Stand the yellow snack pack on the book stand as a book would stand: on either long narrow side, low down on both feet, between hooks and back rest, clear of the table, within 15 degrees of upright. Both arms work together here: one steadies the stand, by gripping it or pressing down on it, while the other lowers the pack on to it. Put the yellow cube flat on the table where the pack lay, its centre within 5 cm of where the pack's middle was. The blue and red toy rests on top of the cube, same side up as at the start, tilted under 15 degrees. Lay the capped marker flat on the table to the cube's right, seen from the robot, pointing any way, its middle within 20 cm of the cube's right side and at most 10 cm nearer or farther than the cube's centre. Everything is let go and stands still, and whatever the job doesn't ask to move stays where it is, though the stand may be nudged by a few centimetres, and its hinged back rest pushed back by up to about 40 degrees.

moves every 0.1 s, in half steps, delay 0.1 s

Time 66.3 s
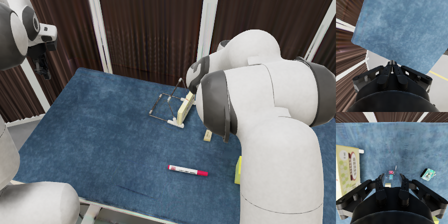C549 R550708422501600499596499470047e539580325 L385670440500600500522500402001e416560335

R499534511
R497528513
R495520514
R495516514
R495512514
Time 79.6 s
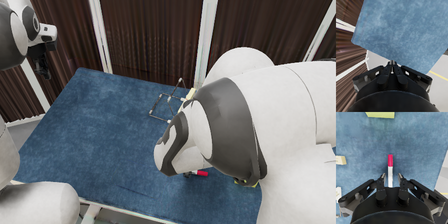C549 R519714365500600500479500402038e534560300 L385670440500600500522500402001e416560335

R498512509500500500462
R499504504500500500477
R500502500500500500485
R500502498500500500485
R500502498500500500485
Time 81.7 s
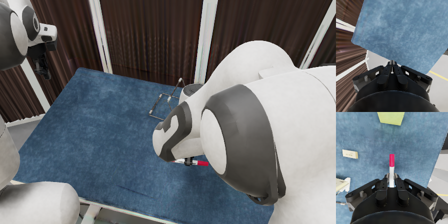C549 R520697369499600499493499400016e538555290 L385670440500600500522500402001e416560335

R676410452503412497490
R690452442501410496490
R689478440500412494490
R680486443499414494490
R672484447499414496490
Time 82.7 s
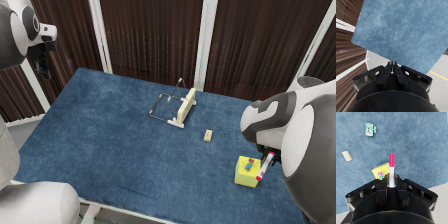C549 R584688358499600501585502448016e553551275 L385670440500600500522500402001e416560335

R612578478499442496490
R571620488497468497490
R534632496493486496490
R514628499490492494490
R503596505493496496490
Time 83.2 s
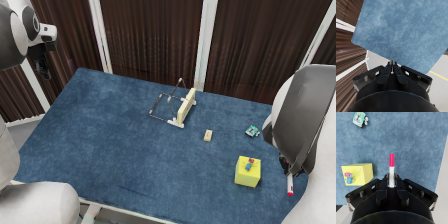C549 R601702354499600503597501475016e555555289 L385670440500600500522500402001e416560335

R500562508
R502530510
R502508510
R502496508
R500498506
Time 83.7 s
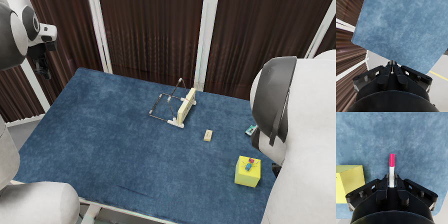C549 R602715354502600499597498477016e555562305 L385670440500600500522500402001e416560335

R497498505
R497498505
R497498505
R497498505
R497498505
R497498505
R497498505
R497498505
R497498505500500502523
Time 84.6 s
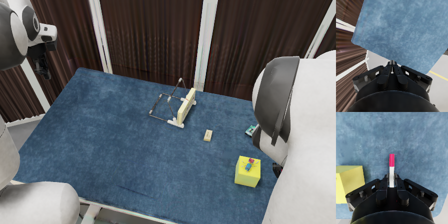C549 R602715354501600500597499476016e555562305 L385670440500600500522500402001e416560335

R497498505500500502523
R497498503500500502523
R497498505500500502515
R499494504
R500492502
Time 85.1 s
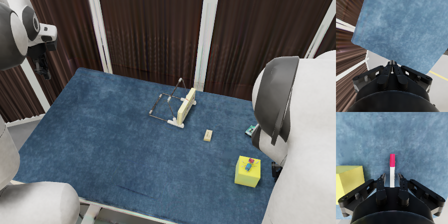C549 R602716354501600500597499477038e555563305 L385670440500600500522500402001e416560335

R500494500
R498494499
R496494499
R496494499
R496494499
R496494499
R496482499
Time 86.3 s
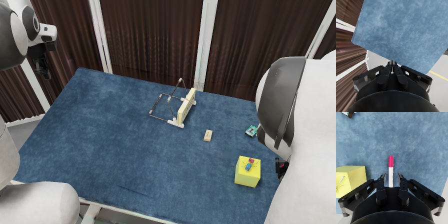C549 R604707356499600500597500477038e555559298 L385670440500600500522500402001e416560335

R523370509
R520380507
R513412503
R508440500
R503472495497502495500
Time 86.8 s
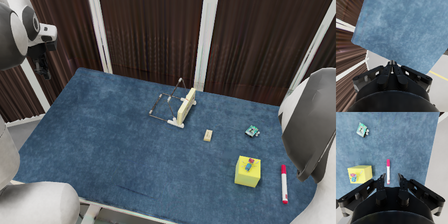C549 R609686359498600502597503477038e556553283 L385670440500600500522500402001e416560335

R502492493494502493500
R502502493494502493500
R502504493494502493500
R502504493494502493500
R502504493494502493500
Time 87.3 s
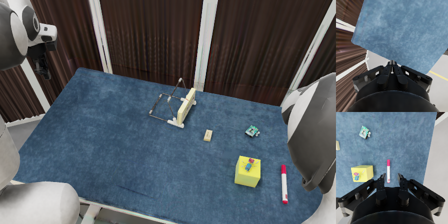C549 R609685359498600502597502477038e556552280 L385670440500600500522500402001e416560335

R500504494495502495500
R499504496
R501504496
R501502498
R501502498
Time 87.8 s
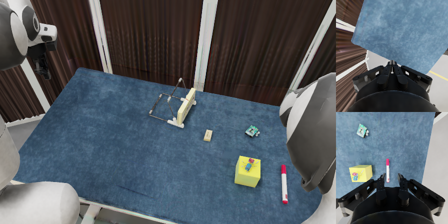C549 R609685358500600500597500476038e556552280 L385670440500600500522500402001e416560335

hold
hold
hold
hold
hold
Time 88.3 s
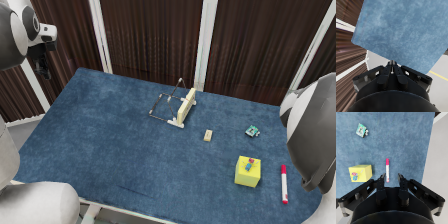C549 R609685358500600500597500476038e556552280 L385670440500600500522500402001e416560335

hold
hold
hold
hold
hold
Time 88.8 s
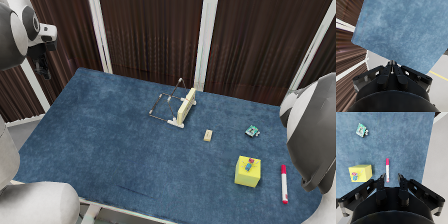C549 R609685358500600500597500476038e556552280 L385670440500600500522500402001e416560335

hold
hold
hold
hold
hold
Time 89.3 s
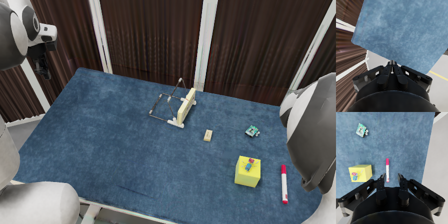C549 R609685358500600500597500476038e556552280 L385670440500600500522500402001e416560335

done
